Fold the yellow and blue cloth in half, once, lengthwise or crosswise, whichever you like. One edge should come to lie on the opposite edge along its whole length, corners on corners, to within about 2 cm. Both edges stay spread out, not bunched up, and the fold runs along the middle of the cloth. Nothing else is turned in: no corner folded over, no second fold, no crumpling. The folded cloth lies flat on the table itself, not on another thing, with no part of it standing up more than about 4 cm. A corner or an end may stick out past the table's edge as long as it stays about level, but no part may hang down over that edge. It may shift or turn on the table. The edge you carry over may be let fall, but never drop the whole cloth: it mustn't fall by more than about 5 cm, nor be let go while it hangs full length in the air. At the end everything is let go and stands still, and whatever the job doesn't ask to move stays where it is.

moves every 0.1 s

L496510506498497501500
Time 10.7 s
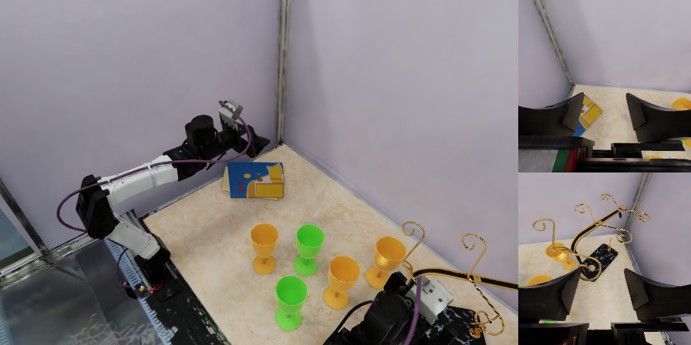C544 R586675331587520544546497411087 L497660464576495565564492424087

L492519513495494502500
L488531520493490504490
L484536526491487504490
L482539529490485504493
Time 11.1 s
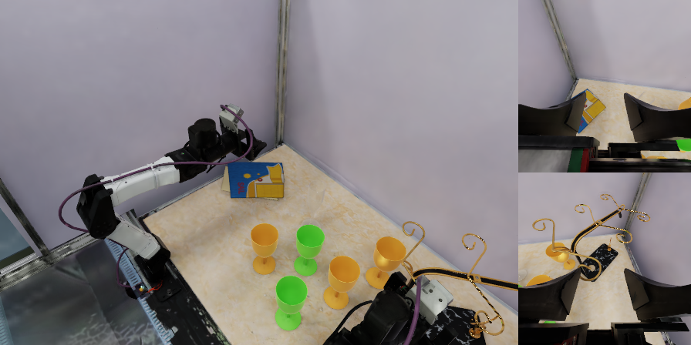C544 R586675331587520544546497411087 L494668468571502570570491429078

L485530523492488503500
L485529523492487503493
L484530523492487503493
L482535527491485503495
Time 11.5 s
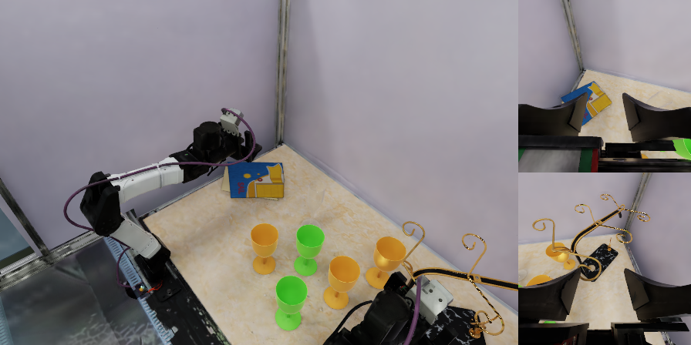C544 R586675331587520544546497411087 L490677474563511577578490438072

L484531522492488503500
L484532522492487503493
L484531522492487502493
L482535525492485503495
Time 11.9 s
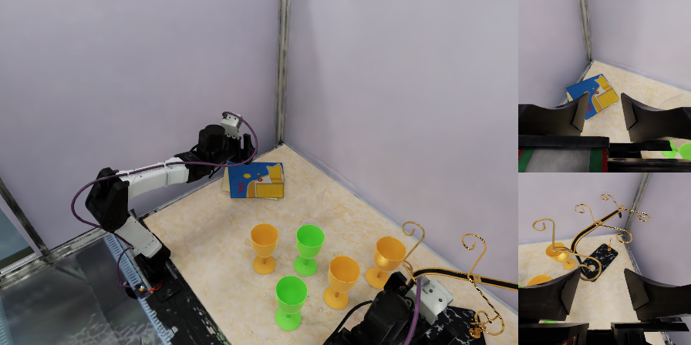C544 R586675331587520544546497411087 L487688480553520582585489448065

L485530521493487502500
L484531521493487502493
L484530521493487502493
L482534525492485503495
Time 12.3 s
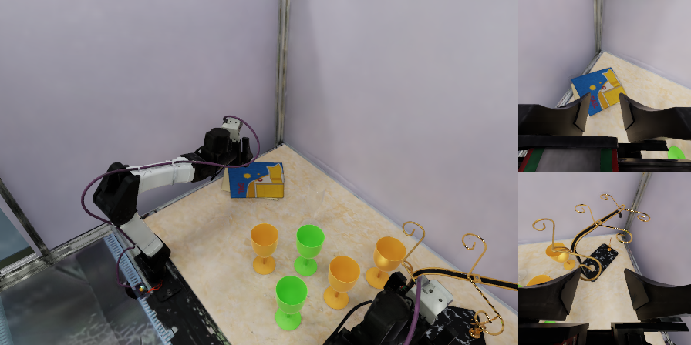C544 R586675331587520544546497411087 L483698486543529586590490458059

L484529521494487502500
L485530520493487502493
L484528519494486502494
L483533523493484502495
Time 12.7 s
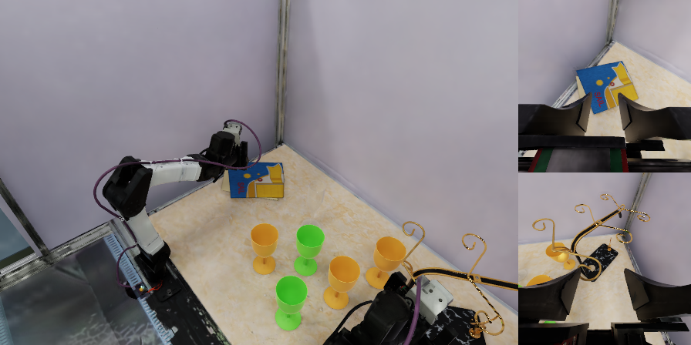C544 R586675331587520544546497411087 L479710491532538587595491469053

L485526520494486502500
L486525520495486502493
L486522521496485501493
L487524524495484501495
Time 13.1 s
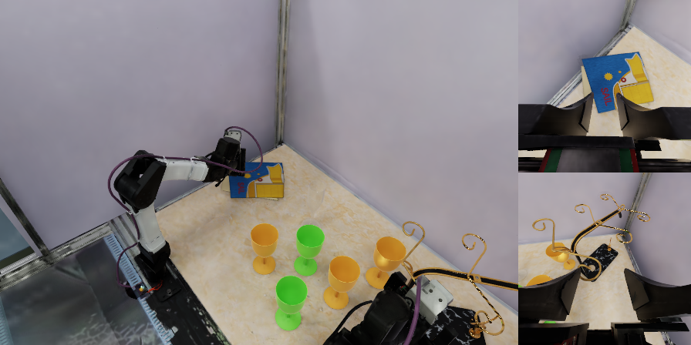C544 R586675331587520544546497411087 L475723494519548586598495481047

L489516522497486500500
L490516521497486501493
L491513519498486500493
L493514520498486500494
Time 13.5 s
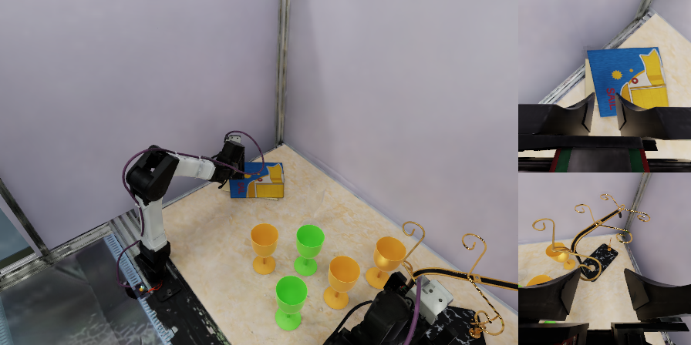C544 R586675331587520544546497411087 L473733498509554584600498491040

L492515518498487501500
L491511516498488501500
L493505514500490500500
L495500513501491500500
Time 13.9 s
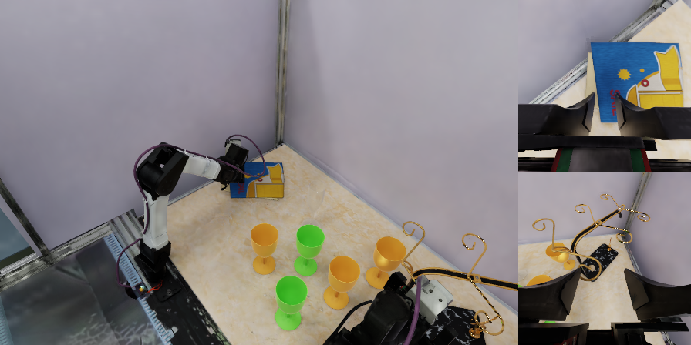C544 R586675331587520544546497411087 L471740499501559581600500499040

L496499512501492500500
L497499511501492500500
L497499511501493500500
L497499510501493500500
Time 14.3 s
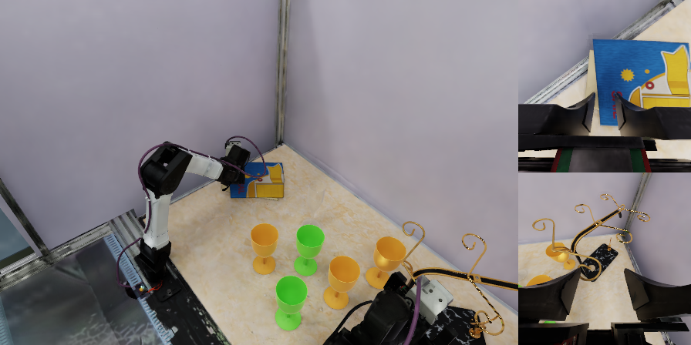C544 R586675331587520544546497411087 L471743500497560580600501502040

L497499510501493500500
L498496510502494500500
L498493510502495499500
L498491509503496499500
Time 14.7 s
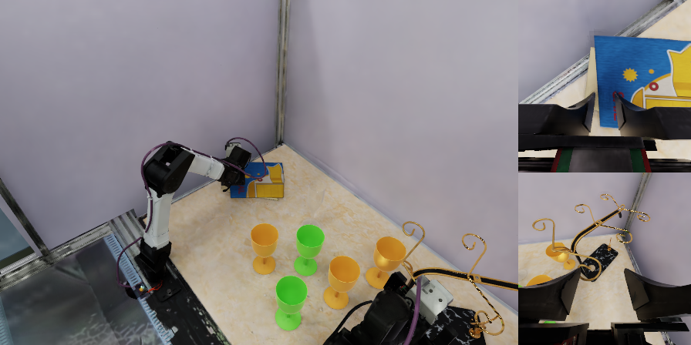C544 R586675331587520544546497411087 L470745500495561579600502505040

L499490509503496499500
L499490510503496499500
L499490510503496499500
L499491509503497499500
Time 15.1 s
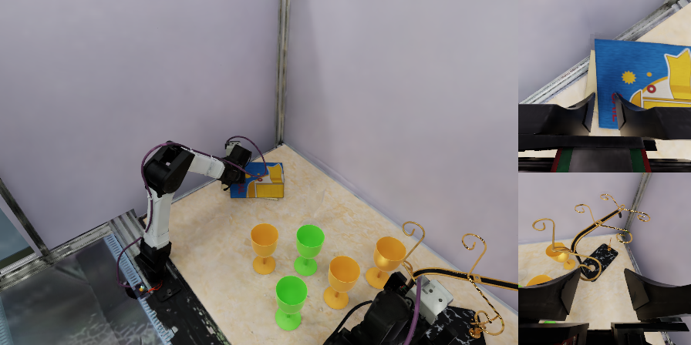C544 R586675331587520544546497411087 L471743501494560580600501506040

L498495505502498500500
L497499502
hold
hold
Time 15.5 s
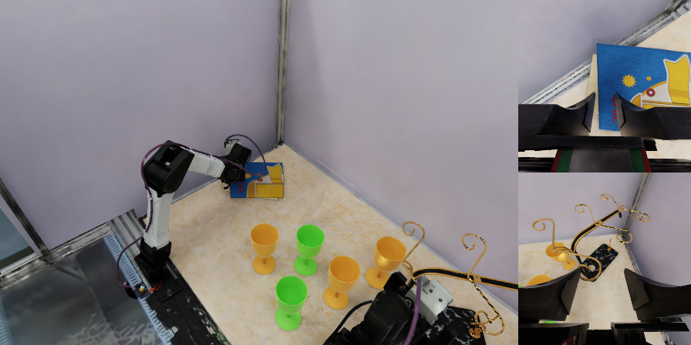C544 R586675331587520544546497411087 L470743502493559581600501508040

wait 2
L500503500
L498506500
L497508499
L496510499
L497511499
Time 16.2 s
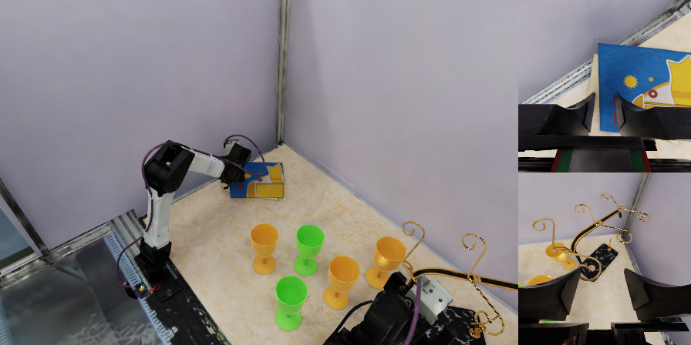C544 R586675331587520544546497411087 L470743503492559581600501509040

L496513498
L496514496
L497515495
L498515495
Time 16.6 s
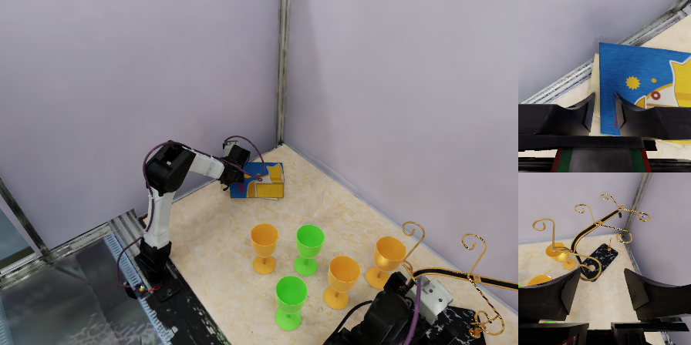C544 R586675331587520544546497411087 L469745503492558581600501510040

L499515495
L499517495
L499517495
L499517495
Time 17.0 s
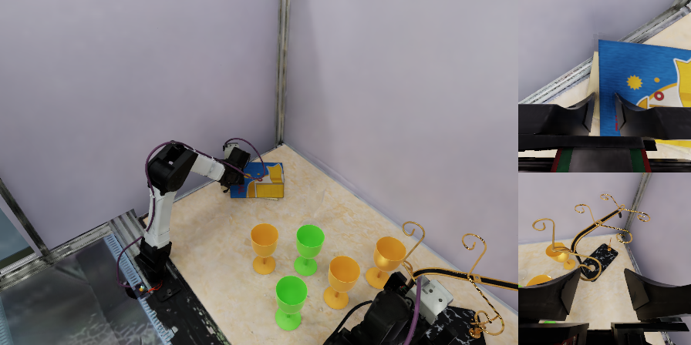C544 R586675331587520544546497411087 L469748503492558581600501510040

L499516495
L499513495499502500461
L498512494499502501461
L497513492498502502474
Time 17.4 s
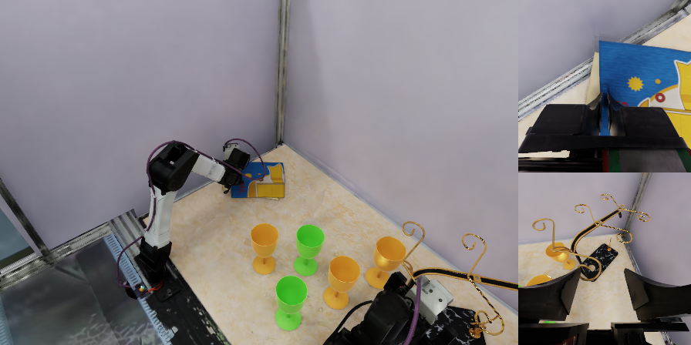C544 R586675331587520544546497411087 L469748504492557582600499510009

L497513492497502502492
L497512492497502502492
L497512492497502502492
L500500500500500500492
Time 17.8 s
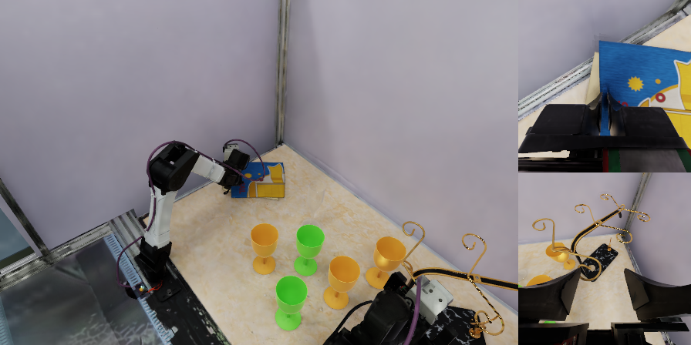C544 R586675331587520544546497411087 L469749504493556582600499510009

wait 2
L500498499
L500498499
L500497498
L500496498
L500495498
L500494498
L500494498
L500480498
L501466497499500502492
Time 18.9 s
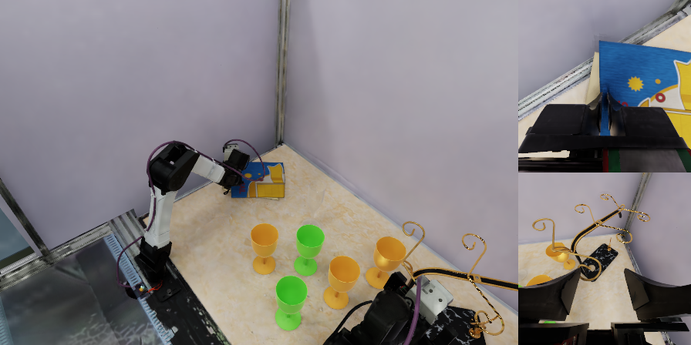C544 R586675331587520544546497411087 L469749504493557582600499510009

L503450496499500503492
L507435496500500503492
L514424498503500502492
L517420496504500502492
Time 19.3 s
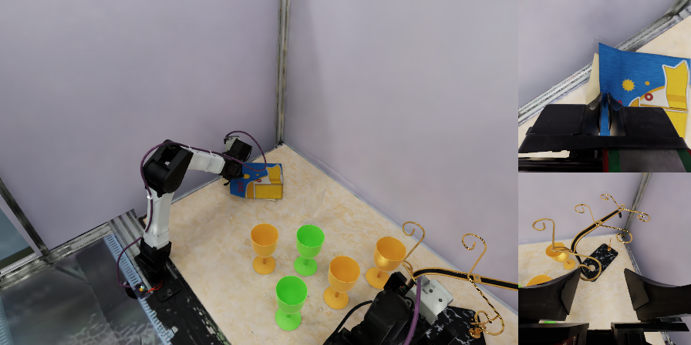C544 R586675331587520544546497411087 L470738504490559580600504509009

L523426493504499502492
L524433491503499503492
L530442492503498503492
L534451494502498503492
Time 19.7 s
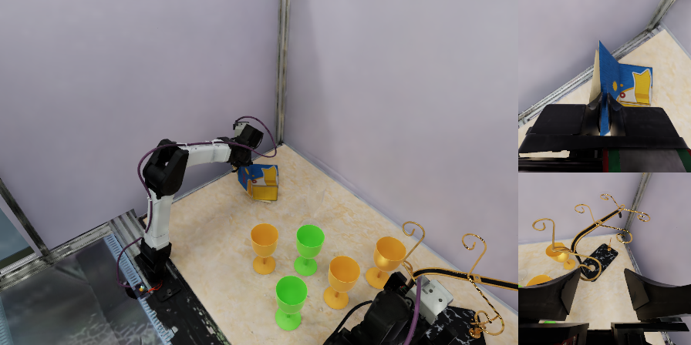C544 R586675331587520544546497411087 L480721503491557582600505507009

L525468495501497503492
L527483496500497504492
L529490497500497505492
L530486500502497503492
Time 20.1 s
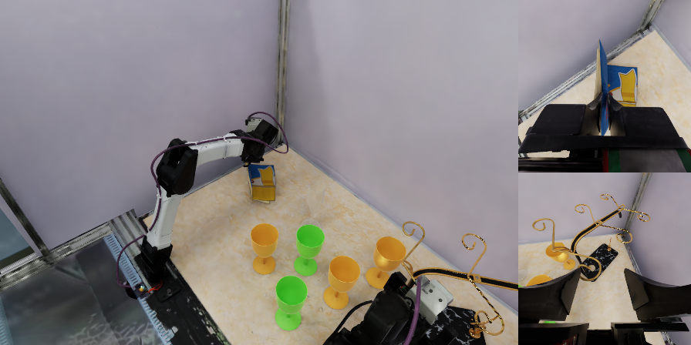C544 R586675331587520544546497411087 L489719503488558580599510507009

L536490500503498502492
L535495498503497502492
L529493500504497501492
L530501500504497501492
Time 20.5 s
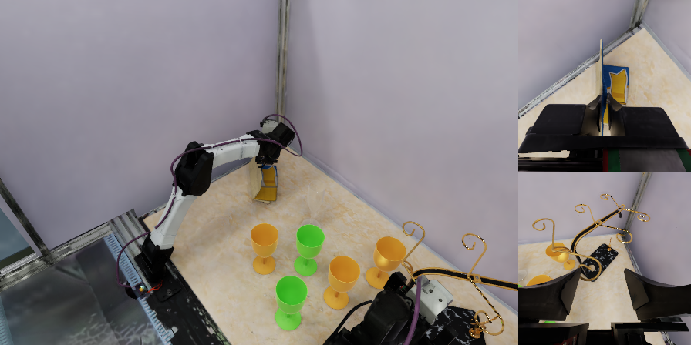C544 R586675331587520544546497411087 L500722504486558580599514507009

L528507498503497501492
L526502500504497500492
L525505500504498500492
L520504499504498500492
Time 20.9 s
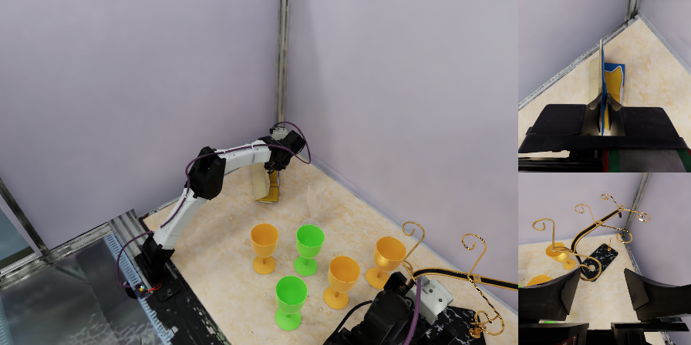C544 R586675331587520544546497411087 L507730504484559580598516508009

L519500500504498500492
L519497500504498499492
L515492499505498499492
L512491498505498499492
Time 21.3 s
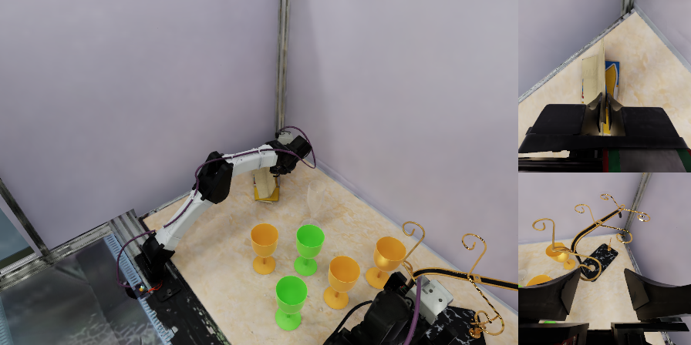C544 R586675331587520544546497411087 L512735505483558580598517508009

L509490498504498499492
L510490498504499499492
L510492498504499499492
L509493498504499500492
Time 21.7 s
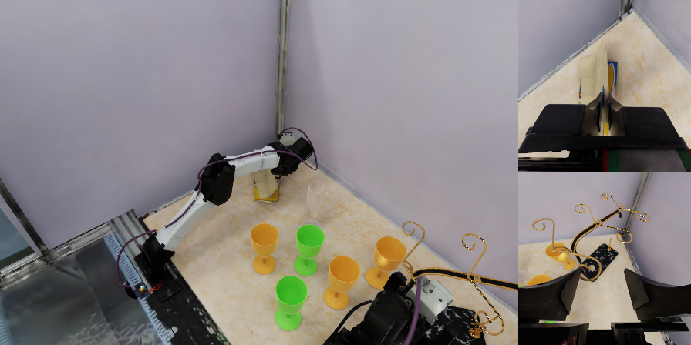C544 R586675331587520544546497411087 L513736505483557580598517508009

L510494498503499500492
L509494498503499500492
L507492497
L506491496
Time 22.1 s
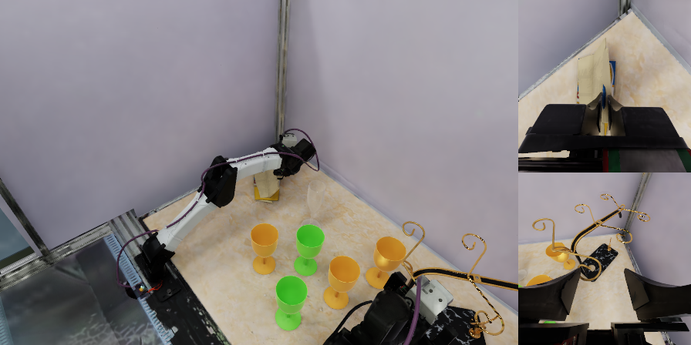C544 R586675331587520544546497411087 L515737506482557581598519509009

L505491496
L505491496
L505491496502499498492
L505491496502499498492
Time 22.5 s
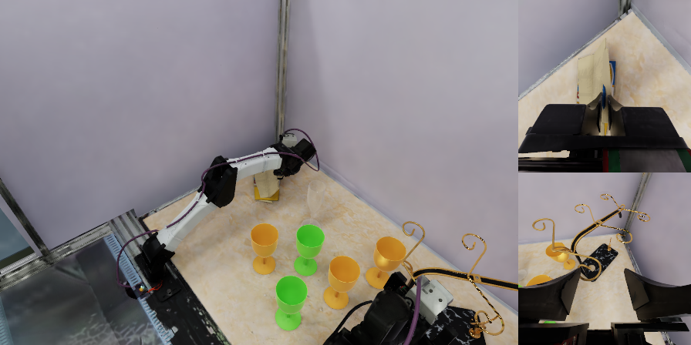C544 R586675331587520544546497411087 L515737505482557580598518509009

L505491496
L504491497
L503493498
L500494501
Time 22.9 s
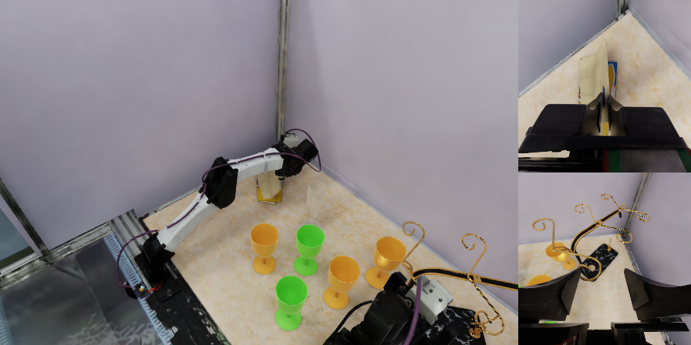C544 R586675331587520544546497411087 L516736504483556581598517509009

L498496503
L498497503
L498497503
L499497503
L499497503
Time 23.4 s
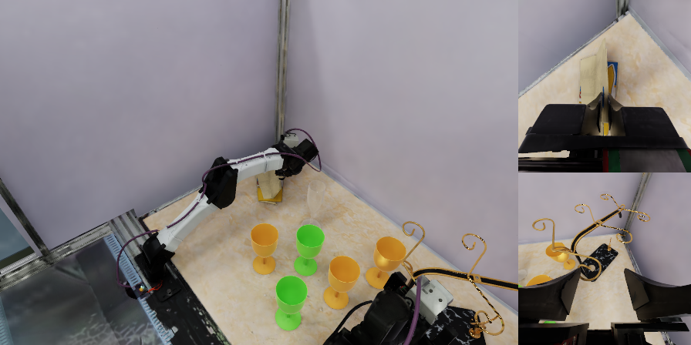C544 R586675331587520544546497411087 L516735504483556581598517509009

L499498502
hold
L499502500
L499502500
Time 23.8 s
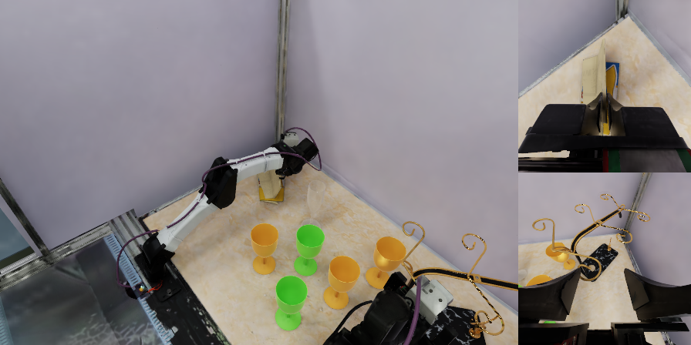C544 R586675331587520544546497411087 L517734504483555582598516510009

L499502500
L500502499
L500502499
L500502499
L499502500
L499502500
L500502499500500501524
L500502499500500501524
L500501499500500500522
hold
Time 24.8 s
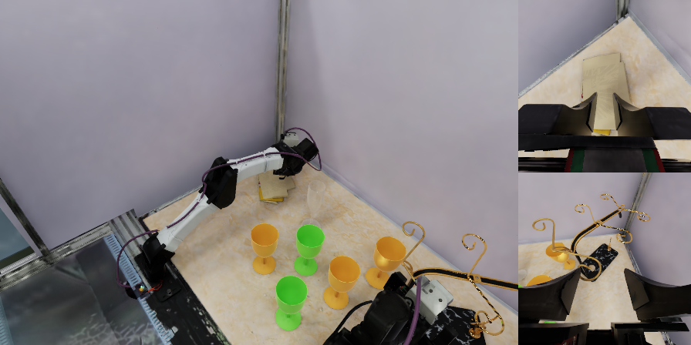C544 R586675331587520544546497411087 L516735504482555581598517510032

hold
hold
L501498501
L499486499500503498505
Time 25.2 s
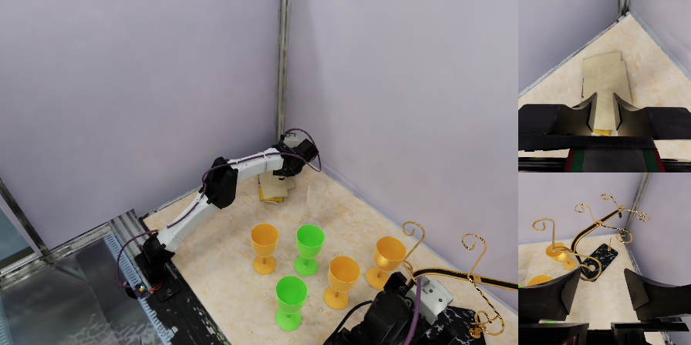C544 R586675331587520544546497411087 L516735504482555581598517510032

L497475498499507497505
L485458487498513494513
L478434479499518488510
L485433486501515485517
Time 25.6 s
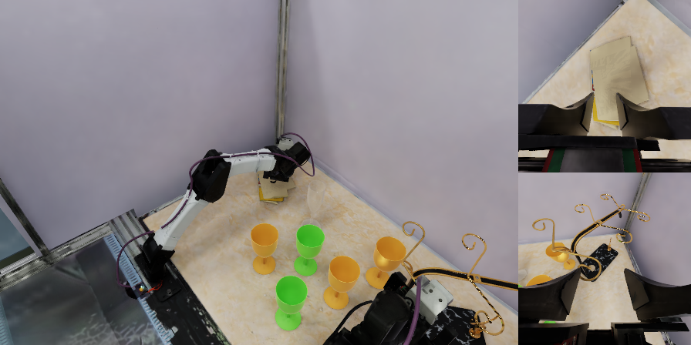C544 R586675331587520544546497411087 L507733497487560579597522499046

L491434492504514482511
L497455495503513483508
L488486485498514491500
L489493485496514494500
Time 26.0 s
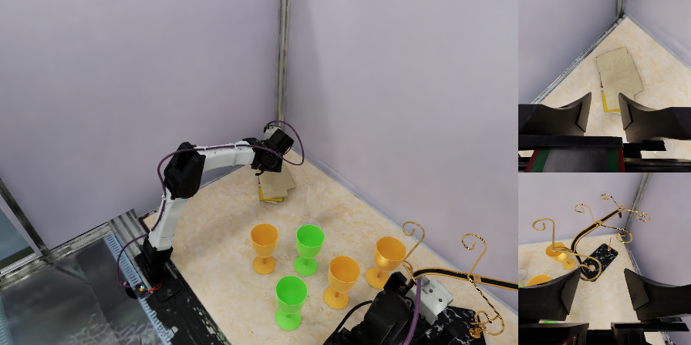C544 R586675331587520544546497411087 L502720493501559581599511490055

L494485490498512492500
L498479493500510491505
L499479494501509491505
L499482494501508492500
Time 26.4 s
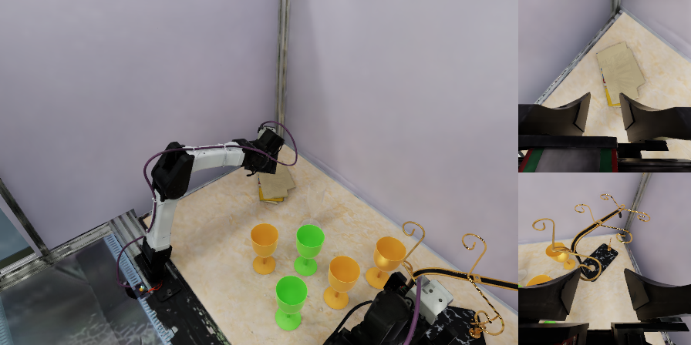C544 R586675331587520544546497411087 L499718490509560579598507484059

L500486495500507493500
L500487496500506494500
L500487496500506494500
L498487495500506494500
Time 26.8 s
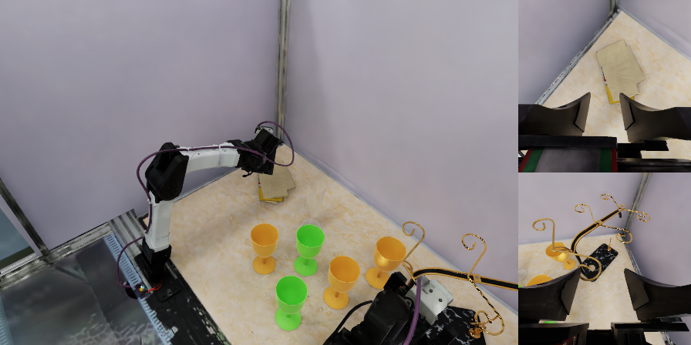C544 R586675331587520544546497411087 L497718489512560579598506480060

L500487497500506494500
L502487499500505494500
L505488501501504495500
L505490500500503496500
